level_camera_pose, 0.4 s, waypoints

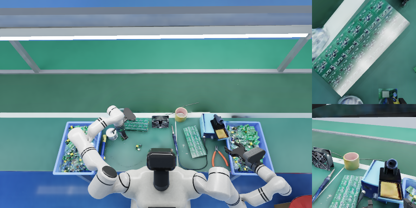R 421 1080 382, -33 57 76, 92 -1 40, 62. L -228 1201 491, 1 100 -1, 63 -2 -77, 14. Camera 1279, -1 85 53, 100 1 0
R605770346467557576592499540062 L443800373501600499563498423014

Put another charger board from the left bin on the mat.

L455806375501600500562499422000
